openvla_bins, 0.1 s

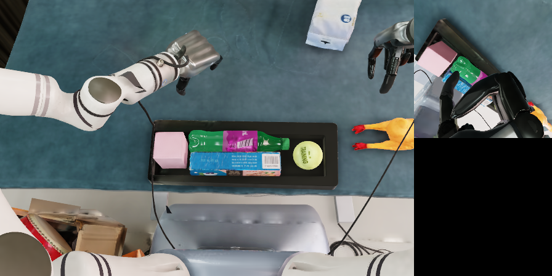R 365 -120 759, -37 77 52, 9 -53 84, 70, tips -20 81 132, -31 141 143, -31 76 88, -43 83 71, -60 84 59. L -22 -133 803, 20 54 82, 73 -64 24, 83, tips 30 76 132, 47 147 141, 41 79 87, 54 83 72, 65 80 56. Camera 835, -9 -43 -90

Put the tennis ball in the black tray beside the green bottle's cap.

done
